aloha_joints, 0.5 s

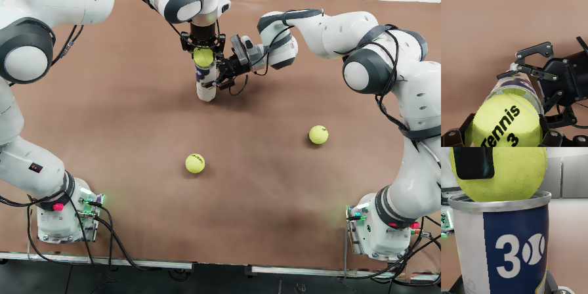R joints 29 50 9 -91 91 113 -140, 443 97 123, -34 92 -17, 94 34 -2, 74. L joints -22 18 -26 -104 9 119 -51, 447 91 232, -2 1 -100, 1 -100 -1, 63. Camera -277 14 1124, 40 0 -91, 5 -100 2
[-0.381, 0.306, -0.451, -1.809, 0.157, 2.082, -0.895, 0.74, 0.507, 0.872, 0.164, -1.585, 1.596, 1.970, -2.448, 0.87]

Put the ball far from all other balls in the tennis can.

[-0.403, 0.304, -0.430, -1.820, 0.159, 2.112, -0.902, 0.28, 0.507, 0.872, 0.164, -1.585, 1.596, 1.970, -2.448, 0.41]
